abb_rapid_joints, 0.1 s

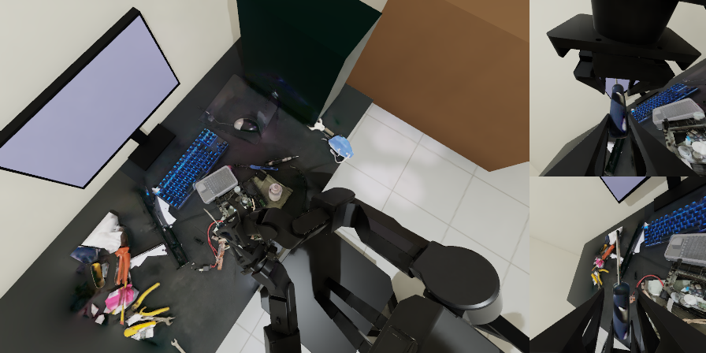R joints -40 8 45 -111 -59 -59 51, 485 39 255, 63 59 -50, 18 -74 -65, 44. L joints 8 -9 -43 103 -44 32 -31, 436 51 222, 97 -3 25, 13 -81 -58, 26. Camera 381 -26 961, 15 -19 -97, -78 -63 0
T_ROB_R: MoveAbsJ [-40.4,8.0,44.9,-110.6,-59.2,-59.3,50.6], vmax, fine, tool0;
T_ROB_R: g_MoveTo 43.6;
T_ROB_L: MoveAbsJ [8.2,-8.9,-43.3,102.7,-43.6,31.8,-30.5], vmax, fine, tool0;
T_ROB_L: g_MoveTo 26.2;

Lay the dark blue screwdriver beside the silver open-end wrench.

T_ROB_R: g_MoveTo 44.2;
T_ROB_L: g_MoveTo 0.0;
